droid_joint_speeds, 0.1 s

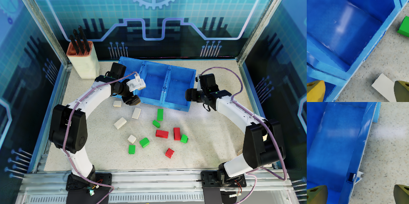R joints 15 90 59 -22 2 14, 395 -209 124, 60 12 -79, 4 -99 -12, 67. L joints -20 105 81 -37 21 43, 398 100 131, 30 -48 -82, -92 -39 -10, 67. Camera -118 22 918, 51 -2 -86, -2 -100 1

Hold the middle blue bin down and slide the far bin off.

[0.05, 0.25, 0.52, -0.59, 0.13, 0.28, 0.52, -0.13, 0.55, 0.87, -0.80, 0.05, 0.55, 0.52]
